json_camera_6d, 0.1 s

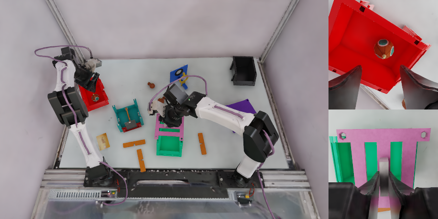R 22 67 921, -51 39 77, 7 -87 49, 12. L -398 -119 1069, 24 19 95, 82 49 -30, 56. Camera 968, -3 -50 -87
{"right": {"position": [0.022, 0.067, 0.921], "rotation": [-0.855, -0.306, -0.418, 0.073, -0.870, 0.487], "gripper": 0.012}, "left": {"position": [-0.398, -0.119, 1.069], "rotation": [0.523, -0.852, 0.040, 0.819, 0.488, -0.303], "gripper": 0.056}}

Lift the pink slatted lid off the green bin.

{"right": {"position": [0.054, 0.028, 0.917], "rotation": [-0.848, -0.385, -0.365, 0.185, -0.859, 0.477], "gripper": 0.000}, "left": {"position": [-0.398, -0.119, 1.069], "rotation": [0.523, -0.852, 0.041, 0.818, 0.488, -0.303], "gripper": 0.056}}
